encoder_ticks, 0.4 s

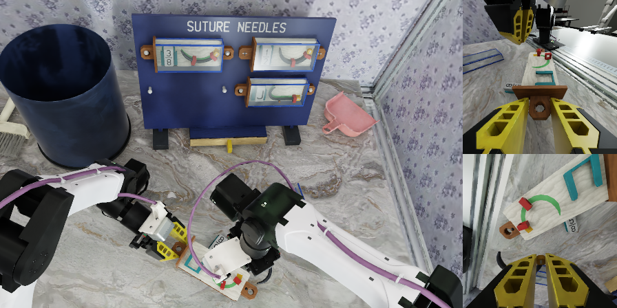R joints 43 90 68 -68 -1 -77, 199 -121 101, -1 0 -100, 87 49 -1, 11. L joints -27 123 72 -56 70 107, 229 23 56, -49 -80 -34, -85 52 2, 28. Camera -1 2 841, 51 -11 -85, -4 -99 11
2534,3077,2827,1272,2042,1168,11,1741,3445,2867,1415,2840,3264,28

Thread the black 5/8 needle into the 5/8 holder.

2591,3160,2904,1296,2041,859,0,1741,3445,2867,1415,2839,3264,14
